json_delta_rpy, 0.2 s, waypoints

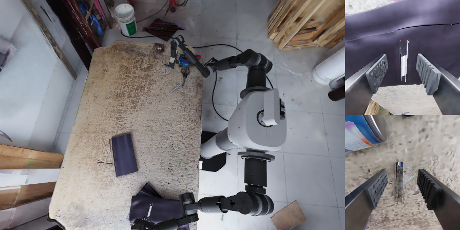R 558 -623 45, 0 1 -100, 12 99 1, 45. L 529 659 112, -2 -17 -98, 100 -9 0, 43. Camera 419 311 1436, 5 -30 -95, -99 -16 0

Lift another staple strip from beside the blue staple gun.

{"right": {"position": {"x": -3.6, "y": -0.3, "z": -4.1}, "rotation": {"roll": 0.0, "pitch": 0.0, "yaw": -0.4}, "grip": 0.46}, "left": {"rotation": {"roll": 0.0, "pitch": 0.1, "yaw": 0.1}, "grip": 0.55}}
